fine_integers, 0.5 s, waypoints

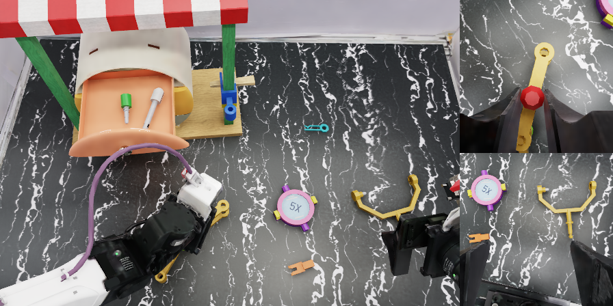R 175 -278 236, 80 17 -57, 21 -98 0, 89. L 233 71 82, 69 -43 -58, -53 -85 0, 24. Camera -7 10 853, 44 1 -90, 3 -100 0
17483,-27832,23564,-26842,-2809,-14064,8919,23264,7082,8210,24853,-7151,12871,2414

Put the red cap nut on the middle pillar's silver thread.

17499,-27828,23557,-26842,-2809,-14064,8937,23248,7101,7910,24858,-7156,12866,3702
